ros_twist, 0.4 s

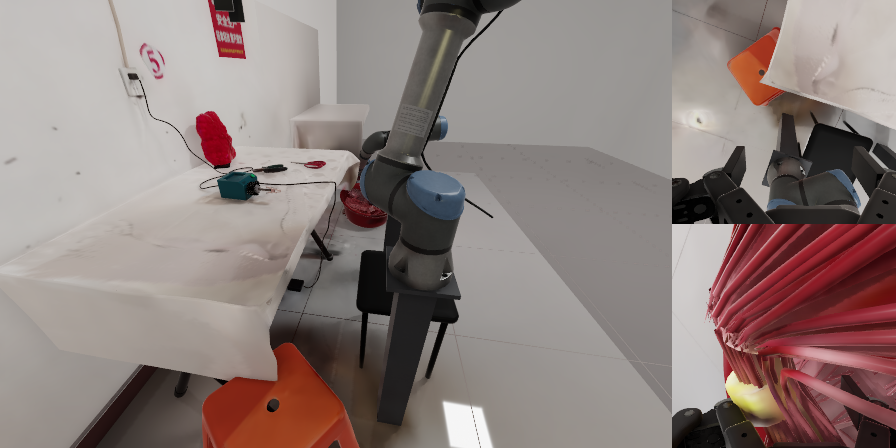R 124 -1233 235, -36 -29 -89, 67 58 -46, 72. L 334 512 1215, 0 0 -100, 31 -95 0, 86. Camera 121 932 1159, 14 -84 -52, -99 -16 0

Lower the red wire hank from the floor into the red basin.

right_twist: {linear: {x: -0.003, y: -0.005, z: -0.008}, angular: {x: 0.04, y: -0.02, z: 0.00}}
right_gripper: {position: 0.072}
left_twist: {linear: {x: 0.000, y: 0.000, z: 0.000}, angular: {x: 0.00, y: 0.00, z: 0.00}}
left_gripper: {position: 0.087}
